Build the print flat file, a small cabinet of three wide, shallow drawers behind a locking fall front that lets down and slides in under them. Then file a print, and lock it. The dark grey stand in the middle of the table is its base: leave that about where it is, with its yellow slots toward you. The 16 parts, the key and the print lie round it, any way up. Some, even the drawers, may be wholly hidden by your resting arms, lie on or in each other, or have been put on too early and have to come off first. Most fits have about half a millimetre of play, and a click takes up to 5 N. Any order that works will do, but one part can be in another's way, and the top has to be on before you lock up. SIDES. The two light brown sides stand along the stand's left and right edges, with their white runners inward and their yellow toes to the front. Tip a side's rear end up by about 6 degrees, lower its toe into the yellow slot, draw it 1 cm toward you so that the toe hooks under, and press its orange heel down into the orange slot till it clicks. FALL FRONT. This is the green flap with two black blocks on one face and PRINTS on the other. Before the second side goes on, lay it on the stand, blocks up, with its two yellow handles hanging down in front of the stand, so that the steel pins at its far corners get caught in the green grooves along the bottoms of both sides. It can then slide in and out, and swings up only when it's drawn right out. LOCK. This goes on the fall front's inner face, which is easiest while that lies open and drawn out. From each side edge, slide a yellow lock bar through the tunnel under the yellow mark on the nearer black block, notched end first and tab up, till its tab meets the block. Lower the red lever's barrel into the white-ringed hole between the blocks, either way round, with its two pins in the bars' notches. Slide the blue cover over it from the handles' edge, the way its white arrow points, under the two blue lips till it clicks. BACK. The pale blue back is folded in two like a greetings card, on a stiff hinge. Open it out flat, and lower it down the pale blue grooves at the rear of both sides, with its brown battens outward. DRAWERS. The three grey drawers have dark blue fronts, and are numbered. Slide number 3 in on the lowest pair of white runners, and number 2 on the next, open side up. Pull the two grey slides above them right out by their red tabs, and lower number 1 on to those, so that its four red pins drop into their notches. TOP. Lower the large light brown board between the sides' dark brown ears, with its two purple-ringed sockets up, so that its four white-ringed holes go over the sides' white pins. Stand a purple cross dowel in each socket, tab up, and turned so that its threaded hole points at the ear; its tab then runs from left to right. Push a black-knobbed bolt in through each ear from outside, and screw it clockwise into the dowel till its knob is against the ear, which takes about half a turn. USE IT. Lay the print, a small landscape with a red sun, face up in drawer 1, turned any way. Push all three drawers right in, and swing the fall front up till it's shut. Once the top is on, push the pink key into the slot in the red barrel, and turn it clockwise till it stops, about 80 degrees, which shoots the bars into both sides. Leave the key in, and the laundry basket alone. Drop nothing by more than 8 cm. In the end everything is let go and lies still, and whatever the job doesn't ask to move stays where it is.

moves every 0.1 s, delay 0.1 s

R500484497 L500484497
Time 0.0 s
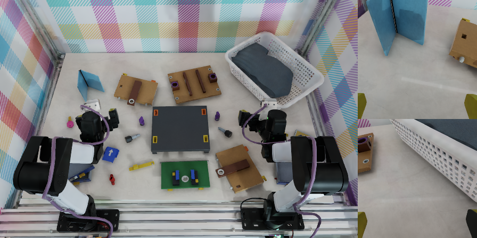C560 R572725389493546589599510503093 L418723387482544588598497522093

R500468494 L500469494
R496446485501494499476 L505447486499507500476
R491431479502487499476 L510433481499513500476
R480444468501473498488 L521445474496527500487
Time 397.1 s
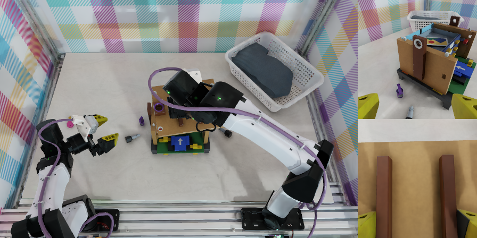C560 R505672362489580559599503515070 L443694356577521560561498421069

R484515547492513499490
R486504537495509501490
R490490526499506504490
R497479514502504506490
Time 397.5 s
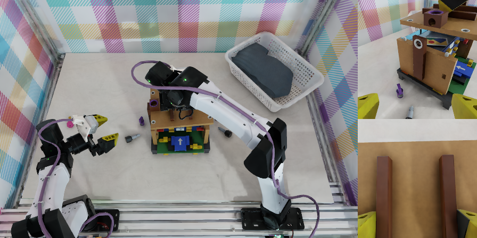C560 R499689375503589546600493506070 L443694356577521560561498421069

R501475508505504507490
R503477505506504507490
R503482505507503507490
R503487505507503506490
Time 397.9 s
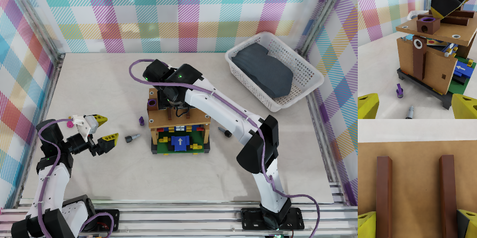C560 R497691376501589545600496506070 L443694356577521560561498421069

R506490505507504505490
R509487506507504503490
R510486505506504501490
R511486505505504500490
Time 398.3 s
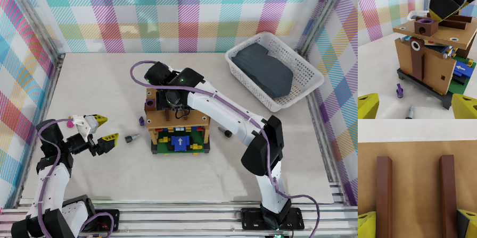C560 R496692376497589546600500506070 L443694356577521560561498421069

R511485505505504499490
R511485505505504499490
R511485505505504499490
R511485505505504499490
R511486505505504499490
R509486504504504500490
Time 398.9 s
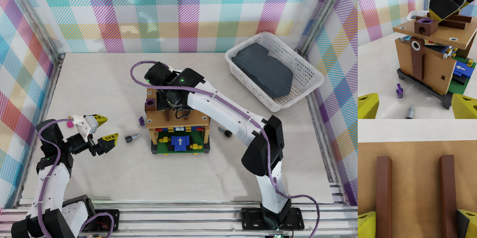C560 R497692377499588547600499505070 L443694356577521560561498421069

R507487502503503501490
R503488500502501502490
R495488499502499504490
R491488498502498506490
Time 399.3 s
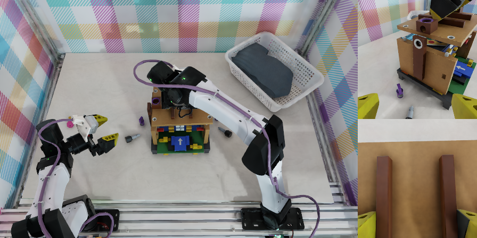C560 R501692378505588548600494501070 L443694356577521560561498421069

R492488499502498506490
R492488499502499506490
R493489500502499505490
R493492500501499505490
R493495501501499504490
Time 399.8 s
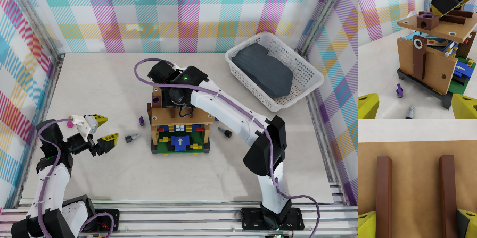C560 R501690378503587549600496501070 L443694356577521560561498421069

R493497501501499503490
R494497502501499503490
R495497501
R497498501
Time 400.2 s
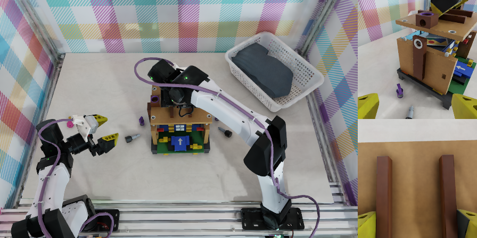C560 R500689378501587549600499501070 L443694356577521560561498421069

hold
hold
hold
hold
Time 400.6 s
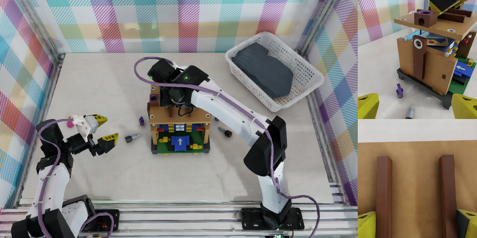C560 R499689378500587550600500501070 L443694356577521560561498421069

R500503499
R500506498
R500509498
R501514497
R501519497
R501522497498500497490
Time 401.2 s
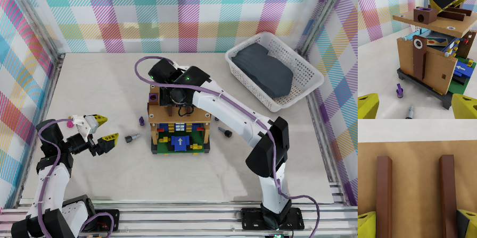C560 R499689378498586551600501501070 L443694356577521560561498421069

R501521497499500497490
R502520497
R502515498
R502511499
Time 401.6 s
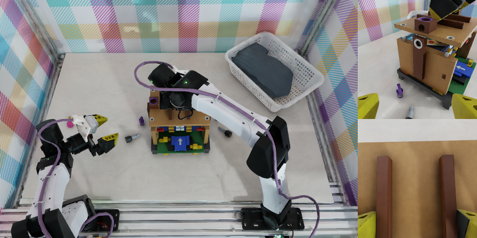C560 R499692378498586550600501502070 L443694356577521560561498421069

R502509499
R503509499
R504510498499501497490
R504509498498501497490
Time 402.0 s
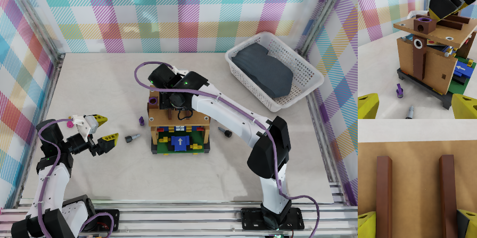C560 R498692378497586551600502502070 L443694356577521560561498421069

R504509498498501497490
R504508498498500497490
R504508498498500497490
R504508499498500497490
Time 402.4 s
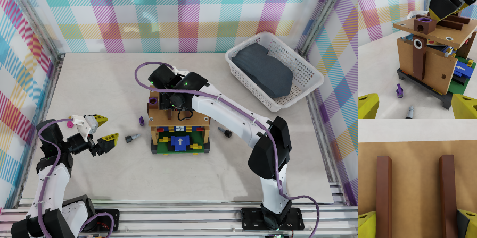C560 R498693378497586551600502501070 L443694356577521560561498421069

R504508499498500496490
R504507499498500497490
R504507499498500497490
R504507499498500497490
R503507499498500497490
R503507499498500497490
R503507499498500497490
R503507499499500497490
R502506499499500497490
R502506499
R502506500
R502506500
R502506500
R502505500
R502505500
R502505500
R502505500
R502505500
R502505500
R503504499
R505502499498500499490
R505500500
R505498499498499500490
R504499498
R504500498
R504502498
R504504498498499499490
R504506498
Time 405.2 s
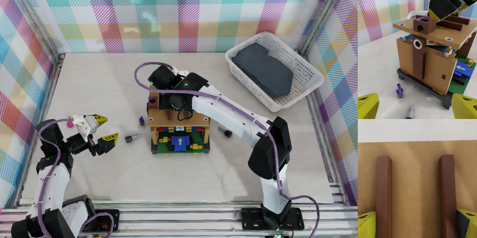C560 R498693378497585552600503502070 L443694356577521560561498421069

R505507498498499497490
R505509498498499497490
R506510498498499496490
R508510498498500496490
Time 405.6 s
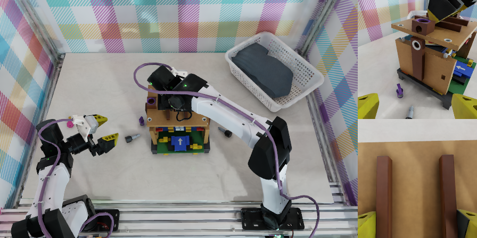C560 R496693378495585553600505502070 L443694356577521560561498421069

R510509497497500495490
R511509497497500495490
R511509497497500495490
R511509497497500495490
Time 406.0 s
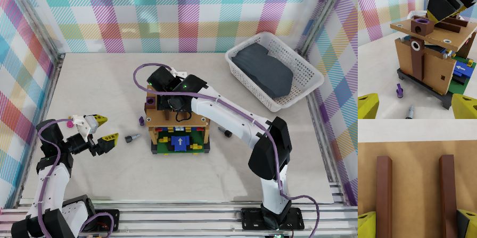C560 R496693378494585553600505502070 L443694356577521560561498421069

R511509498497500494490
R511509497497500494490
R511509497497500494490
R511509497496500494490
R511509497496500494490
R511509497497500494490
R511509497497500494490
R511509497497500494490
R511506498497500495490
R512502499497501495490
R513499499497501495490
R513497498496501495490
R513494499496501495490
R513491499496501496490
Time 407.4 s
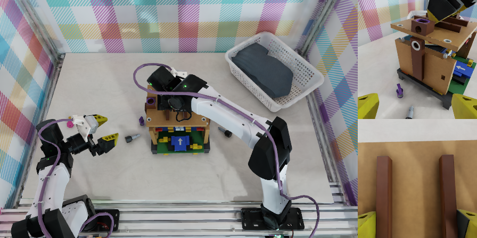C560 R496693378496585552600504502070 L443694356577521560561498421069

R513492499497501496490
R512493499498501497490
R509494499
R508494499
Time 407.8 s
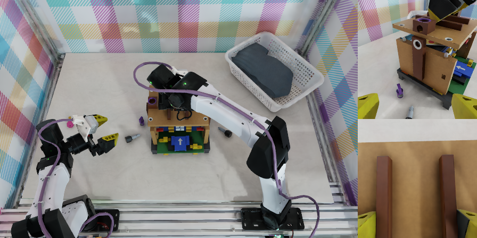C560 R497692378498586551600502502070 L443694356577521560561498421069

R508494499
R508494499
R506495499
R504495500
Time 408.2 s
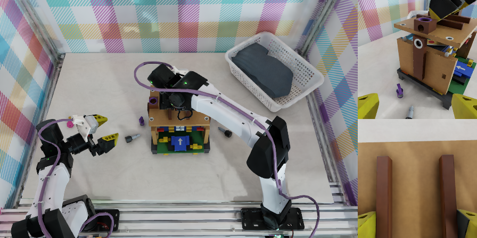C560 R498692378499586551600501501070 L443694356577521560561498421069

R504496500
R503496500
R494490502502500506490
R490486504504501509490
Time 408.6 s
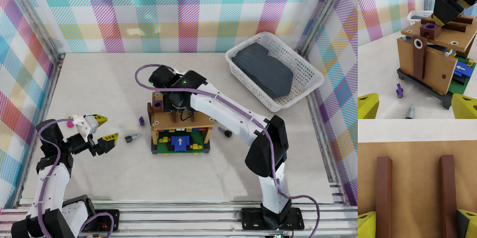C560 R502694377505588547600493502070 L443694356577521560561498421069

R490487504504501509490
R491487505504501508490
R492487504503501508490
R492487504503501507490
R492487504503501507490
R492488504503501506490
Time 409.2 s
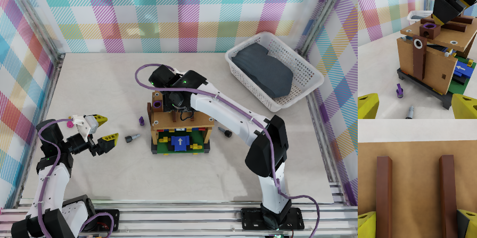C560 R502694377504588547600494501070 L443694356577521560561498421069

R492488503503500506490
R492488503503500505490
R492489502503500504490
R492490502503500504490
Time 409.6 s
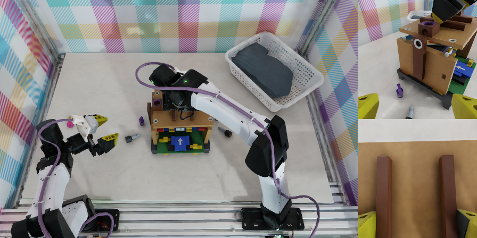C560 R501693377503588548600496500070 L443694356577521560561498421069

R493492501502499503490
R493494501502499503490
R493494501502499503490
R494494500502499503490
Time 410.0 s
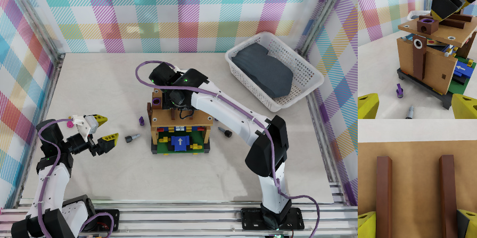C560 R501692378503587548600497500070 L443694356577521560561498421069

R494495501502499502490
R495495501
R496496501
R497498501
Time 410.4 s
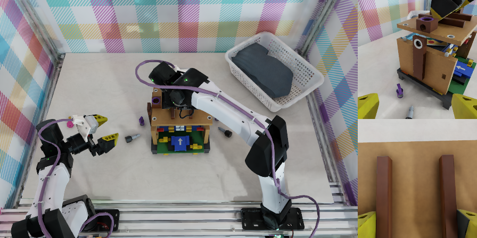C560 R501691378502587549600498500070 L443694356577521560561498421069

hold
hold
hold
hold
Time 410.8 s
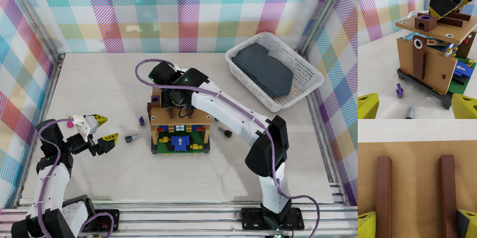C560 R500691378501587550600499500070 L443694356577521560561498421069

hold
R499502498500499498490
R499502498500499497490
R499503497500498497490
R500504499500499496490
R501505500500499495490
R501505501500500496490
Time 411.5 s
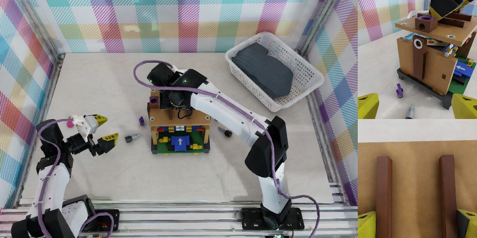C560 R499691377500587550600499501070 L443694356577521560561498421069

R501505501500500495490
R501507501500500495490
R501508501500500495490
R503510501499500494490
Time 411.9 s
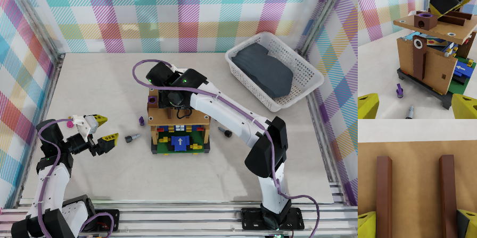C560 R498690377499586551600500502070 L443694356577521560561498421069

R504510502499501494490
R504510502499501494490
R504511502499501494490
R504513501499501494490
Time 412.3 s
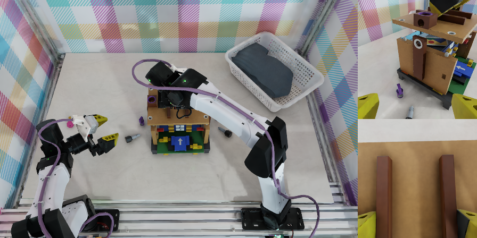C560 R497689378499585552600500502070 L443694356577521560561498421069

R504513500498500494490
R504509499498500496490
R504505498498500497490
R504504498
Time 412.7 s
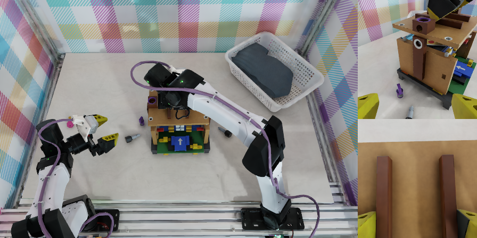C560 R498691378502586551600497501070 L443694356577521560561498421069

R504504498
R503504498
R503504498
R502503499
R502503499
R502503499
R501503499
R502503499
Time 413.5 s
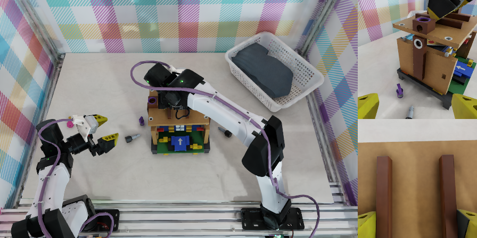C560 R498691378502586551600497501070 L443694356577521560561498421069

R501503499
R501503499
R501503499
R501503499
R502503499
R502502498
R503501498
R504502497
R504502498
R505503497
R506503497
R506503497
R506503497
R506503497
R505503497
R505503497
R505503497
R505503497
R504502497
